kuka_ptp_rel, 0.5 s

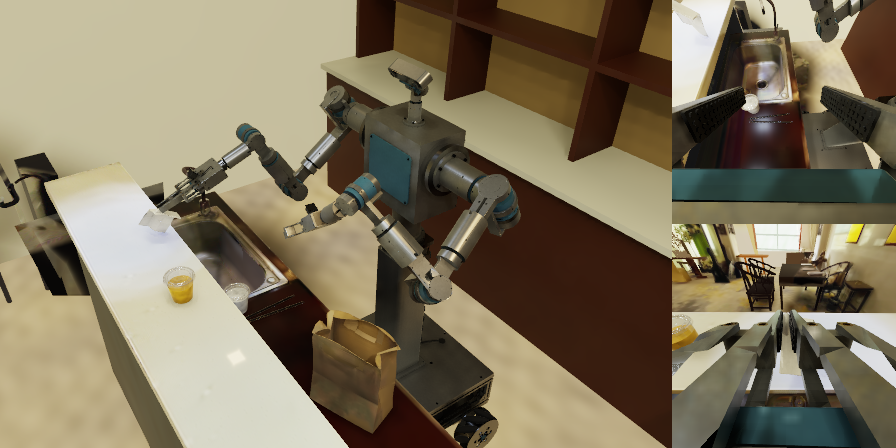R joints 144 -90 -88 -94 -1 79 -2, 724 -297 372, 93 -2 -37, -1 -100 1, 8. L joints -149 -76 133 -102 -83 86 23, 430 28 356, -5 -74 -67, -100 7 0, 92. Torso joints 28. Base. Camera 1170 1315 1393, -46 -68 -56, -83 56 0

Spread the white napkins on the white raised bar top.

R: PTP_REL {A1 2.00, A2 -2.58, A3 -1.85, A4 4.07, A5 -3.08, A6 0.31, A7 1.95}
R: GRIP(2.4)
